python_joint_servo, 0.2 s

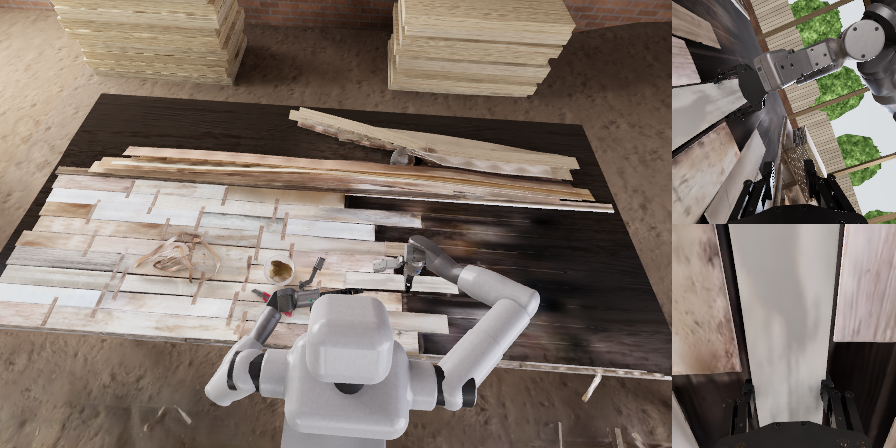R joints 86 46 -112 -94 17 46 57, 403 -228 15, -1 -5 -100, 100 0 -1, 59. L joints 6 26 21 -102 -80 48 -27, 317 -41 120, 21 -98 0, -30 -6 95, 30. Camera -95 41 1256, 51 1 -86, 7 -100 2
right.servo_j([1.504, 0.796, -1.957, -1.635, 0.301, 0.798, 1.003])
right.gripper.move(0.059)
left.servo_j([0.098, 0.446, 0.374, -1.782, -1.399, 0.841, -0.472])
left.gripper.move(0.030)

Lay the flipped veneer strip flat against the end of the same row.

right.servo_j([1.503, 0.801, -1.955, -1.635, 0.304, 0.790, 1.001])
right.gripper.move(0.072)
